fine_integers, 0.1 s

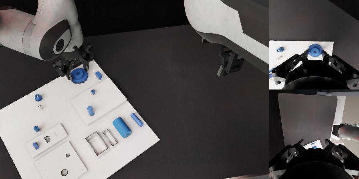R 339 -252 316, 2 -1 -100, -100 -3 -2, 85. L 565 77 37, 0 0 -100, 42 -91 0, 52. Camera 1 -6 797, 51 -10 -85, -20 -98 0
33932,-25212,31556,-22477,21829,-382,8495,56478,7700,3691,-30644,-6779,-39,5175

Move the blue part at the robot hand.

33933,-25213,31557,-22477,21829,-383,8500,56482,7734,3722,-30636,-6783,-49,4780
